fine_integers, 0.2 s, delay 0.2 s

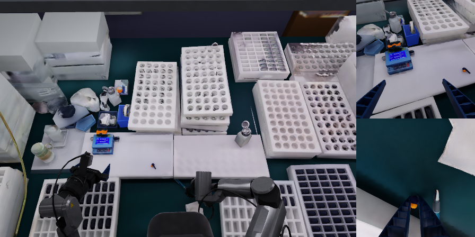R 380 -126 2, 26 5 -97, -60 79 -12, 14. L 437 317 218, 80 -21 -57, -26 -97 0, 101. Camera 46 -15 1302, 49 -3 -87, -3 -100 2
38029,-12571,208,-9307,27252,-547,1353,43702,31746,21815,26547,-3510,13953,10100

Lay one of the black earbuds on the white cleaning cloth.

37659,-13793,534,-13396,26160,-10,949,43702,31746,21815,26547,-3510,13953,10100
